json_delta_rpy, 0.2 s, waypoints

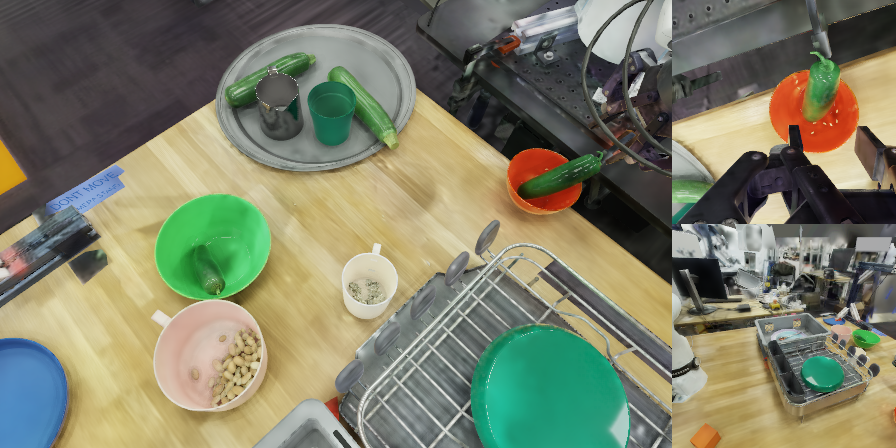R 263 126 168, -5 -24 -97, 32 92 -24, 46. Camera 746 182 626, -28 -35 -90, -78 62 0

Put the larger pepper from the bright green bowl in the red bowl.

{"arm": {"position": {"x": -0.2, "y": -0.3, "z": -0.4}}}
